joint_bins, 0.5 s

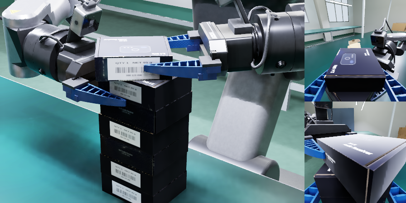R joints -36 -40 34 -83 46 -57 -3, 374 40 177, -1 100 -7, 100 0 0, 92. L joints -3 62 -29 -137 -12 6 32, 365 55 233, 66 -75 -6, -75 -66 0, 92. Camera 885 463 465, -72 -56 -42, -62 79 1

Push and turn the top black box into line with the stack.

128 128 128 128 128 128 127 206 95 155 117 169 141 58 112 205
